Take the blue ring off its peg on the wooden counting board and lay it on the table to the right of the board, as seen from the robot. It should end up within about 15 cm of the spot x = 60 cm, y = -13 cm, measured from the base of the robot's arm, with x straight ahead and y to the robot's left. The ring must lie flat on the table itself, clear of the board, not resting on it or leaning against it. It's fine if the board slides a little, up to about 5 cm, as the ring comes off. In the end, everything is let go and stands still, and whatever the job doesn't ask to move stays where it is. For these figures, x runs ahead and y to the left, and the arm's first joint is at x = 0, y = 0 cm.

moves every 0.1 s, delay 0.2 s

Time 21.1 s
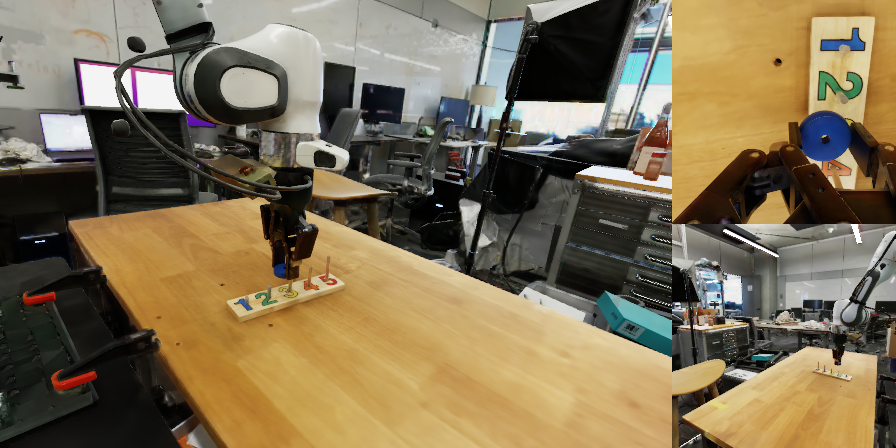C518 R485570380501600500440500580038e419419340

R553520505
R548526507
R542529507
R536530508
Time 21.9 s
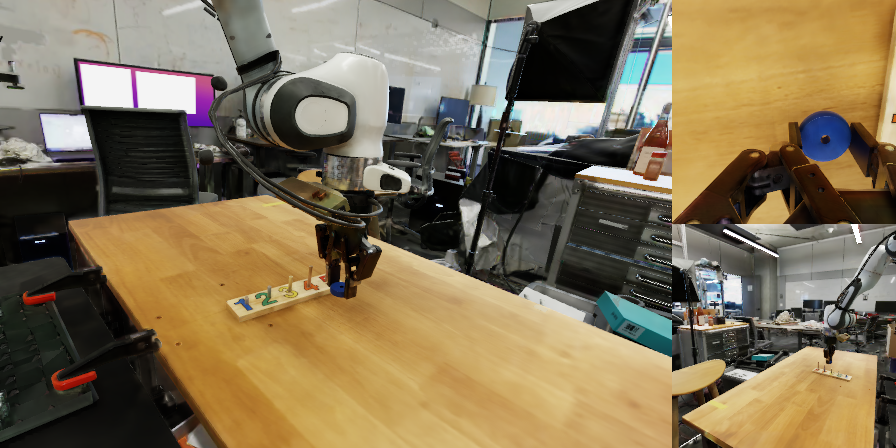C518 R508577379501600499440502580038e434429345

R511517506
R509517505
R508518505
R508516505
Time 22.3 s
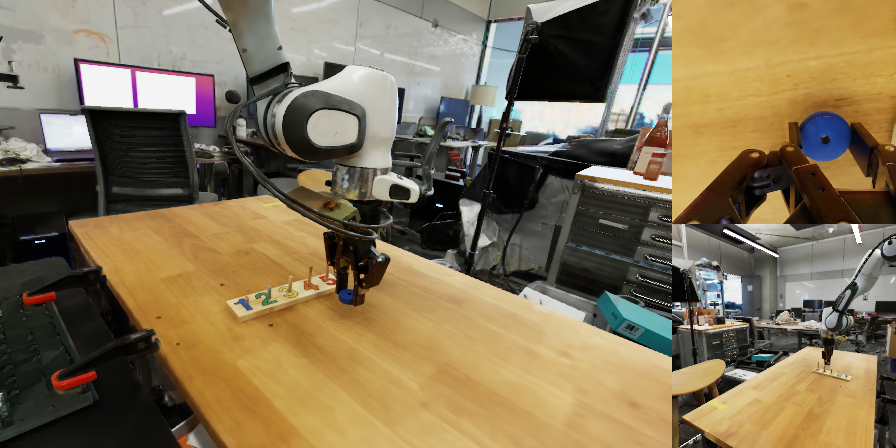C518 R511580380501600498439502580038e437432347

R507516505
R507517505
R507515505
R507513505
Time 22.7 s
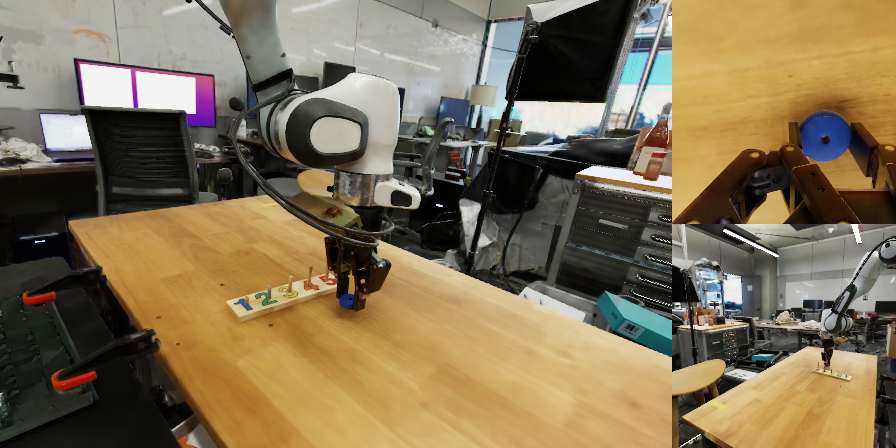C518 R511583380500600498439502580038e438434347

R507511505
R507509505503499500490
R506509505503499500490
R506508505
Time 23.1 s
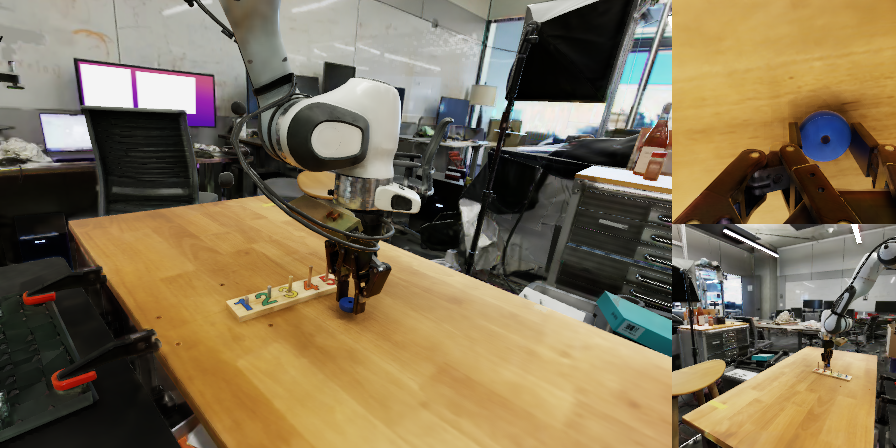C518 R512584380500600498439502579038e439435348

R504507505
R502504504
R500501503
hold
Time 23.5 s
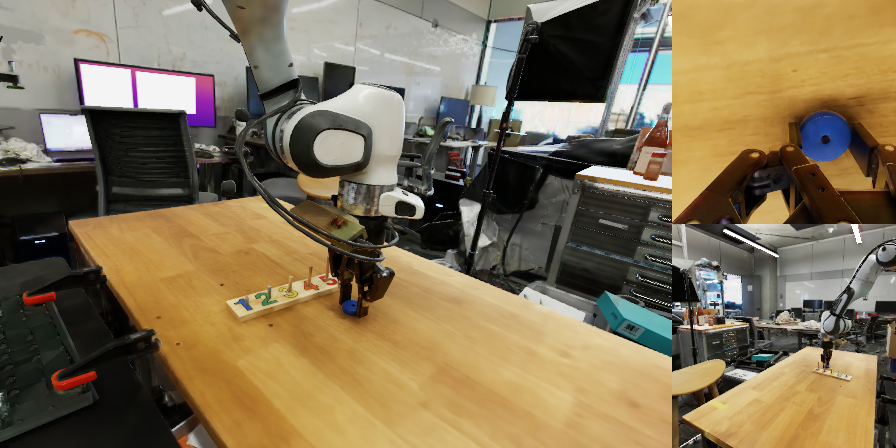C518 R513586380499600500439500579038e441436348

hold
R499499500500500500529
R499498499500500500529
R499497499500500500529
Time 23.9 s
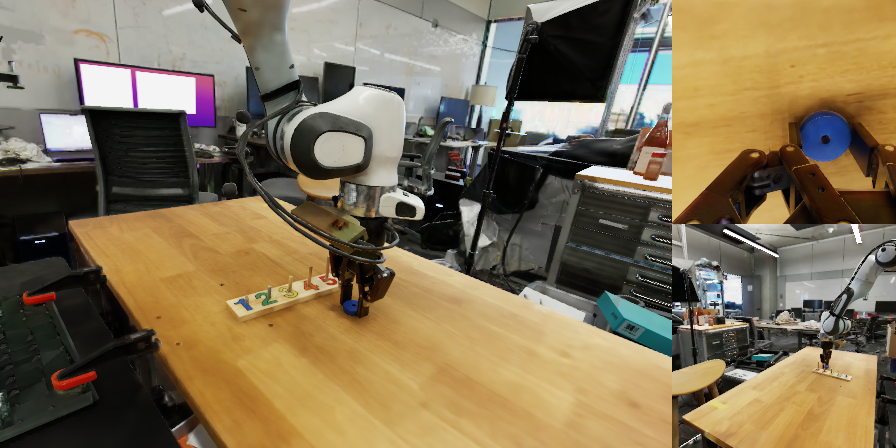C518 R513586381500600500439500579038e441437348

R499496499500500500523
R499485499500500500514
R499474499500500500506
R498450499500500500516
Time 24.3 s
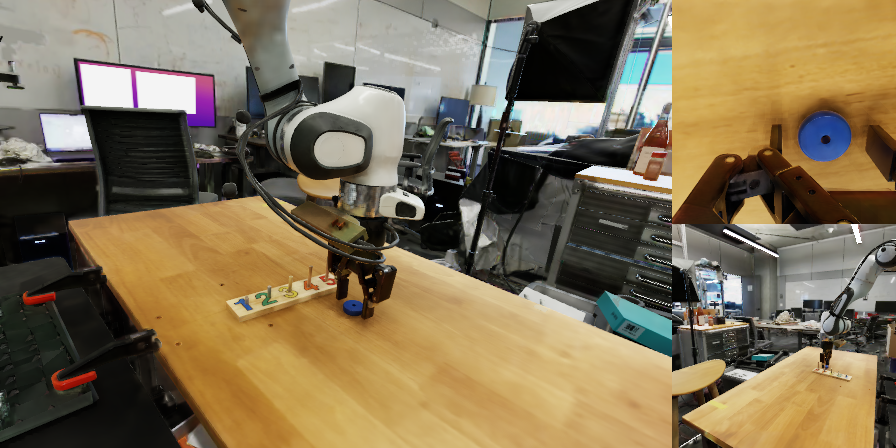C518 R513586381500600500439500579064e441436348

R496429498499500500517
R493438496499500501517
R491454493498500501512
R488476490
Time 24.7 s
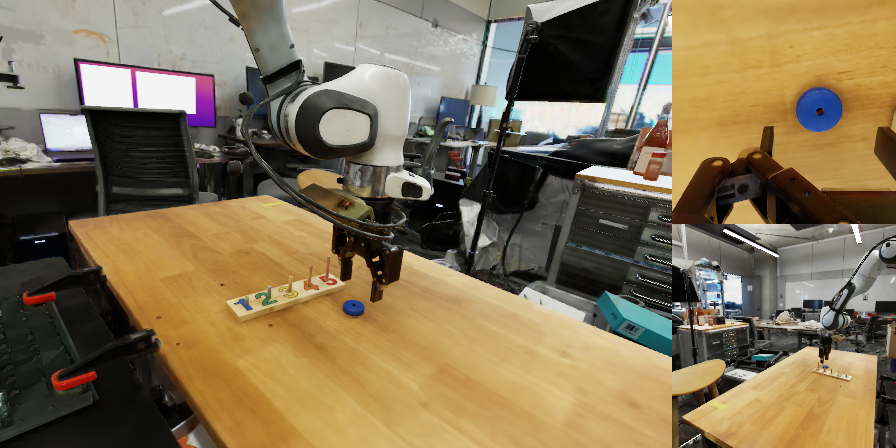C518 R516576383501600502438499579076e438433346

R487491489497500502500
R487497489497500502500
R489497490497500502500
R492495491
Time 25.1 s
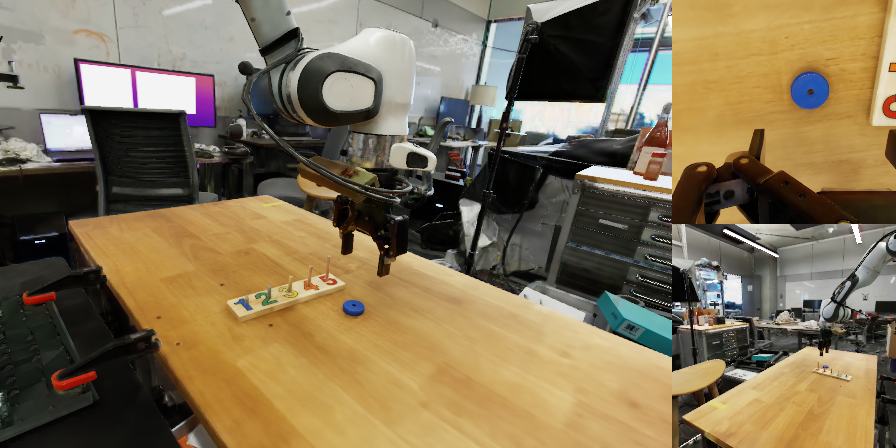C518 R515569383501600502438499579083e433428344

R495493494
R497494498
R498496500
R499499502
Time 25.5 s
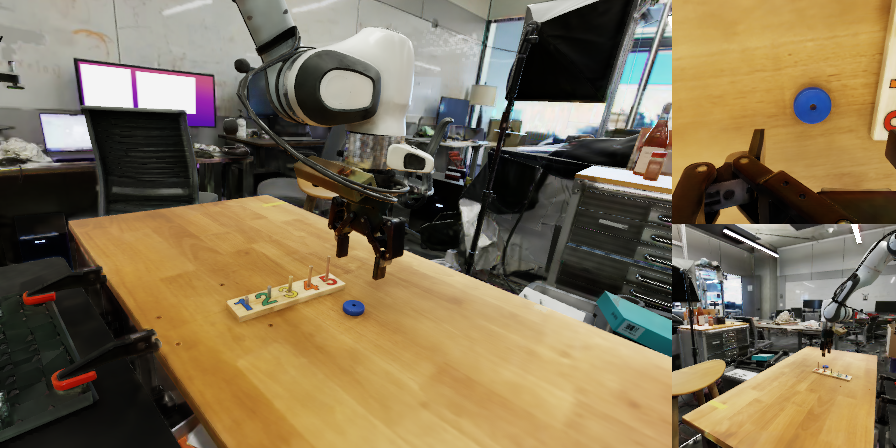C518 R513568381499600500438499578083e432428343

hold
R501502501
R501502500
R502502500
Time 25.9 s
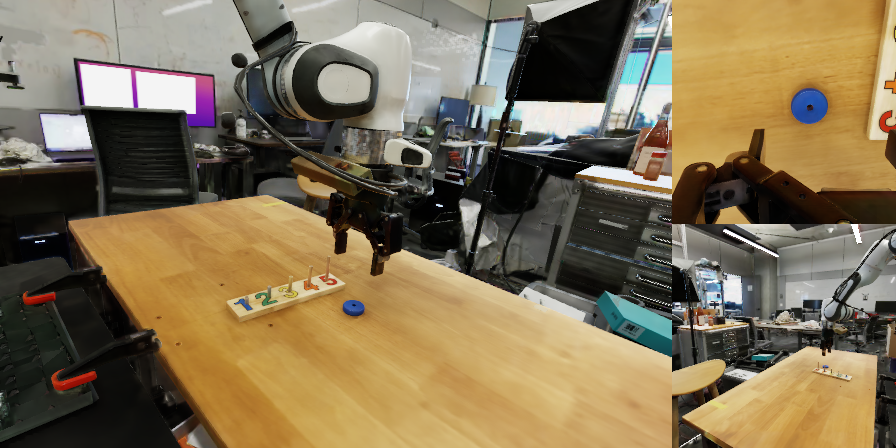C518 R513567381499600500438500579083e431427343

R502502500
R502502500
R501502501
R501502501
R501502501
R501502501
R501502501
R501502501
R502501501
R502501501
R502500501
R502500501
R502500501
R502500501
R502500501
R502500501
R502500501
R502500501
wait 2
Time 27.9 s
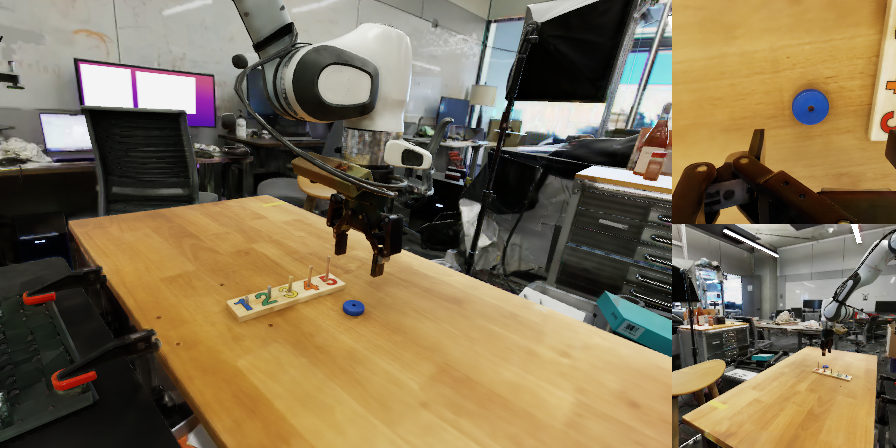C518 R513568381499600500438500579083e431427343

hold
hold
hold
hold
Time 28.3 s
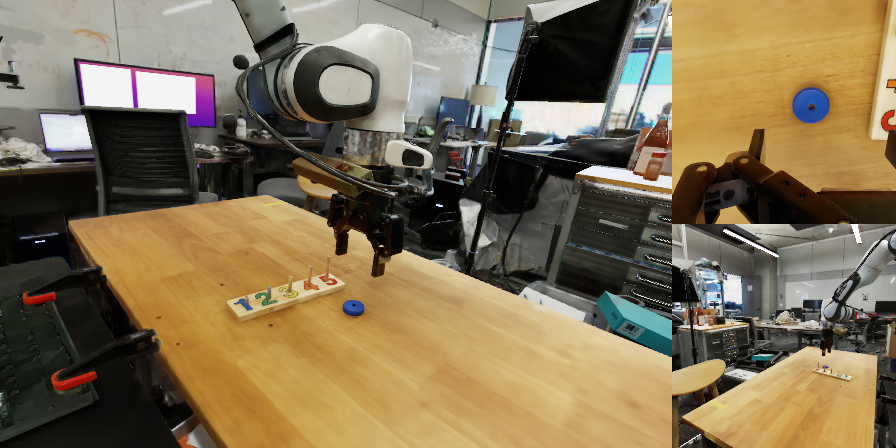C518 R513568381499600500438500579083e432427343

done
